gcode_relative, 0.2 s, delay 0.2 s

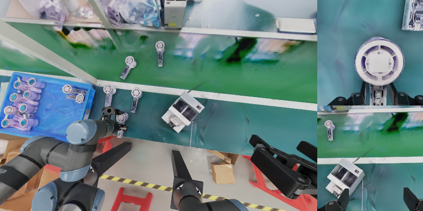R 379 -352 418, 47 1 -88, 1 -100 0, 88. L 314 131 26, 0 0 -100, 0 -100 0, 40. Camera 387 -126 654, 13 8 -99, 15 -99 -7

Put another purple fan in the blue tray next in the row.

T2 G91 G1 X0.3 Y0.8 Z20.3 A0.2 B0.2 C0.0 S0.3
